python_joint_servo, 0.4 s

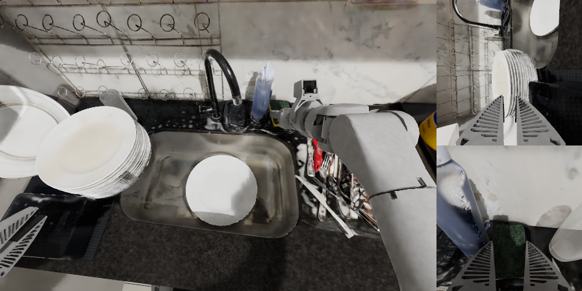R joints -21 -26 -49 -38 53 -43 2, 847 -293 207, 70 8 -71, 11 -99 -1, 63. L joints 151 38 -23 -161 55 27 -26, 423 296 329, 92 -3 -39, -39 2 -92, 24. Camera 406 -132 717, 49 9 -87, 9 -99 -6
right.servo_j([-0.359, -0.459, -0.860, -0.670, 0.923, -0.749, 0.042])
right.gripper.move(0.063)
left.servo_j([2.629, 0.671, -0.407, -2.803, 0.959, 0.470, -0.456])
left.gripper.move(0.024)

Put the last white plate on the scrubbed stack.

right.servo_j([-0.350, -0.415, -0.887, -0.571, 0.894, -0.685, 0.082])
right.gripper.move(0.060)
left.servo_j([2.629, 0.670, -0.407, -2.805, 0.959, 0.468, -0.456])
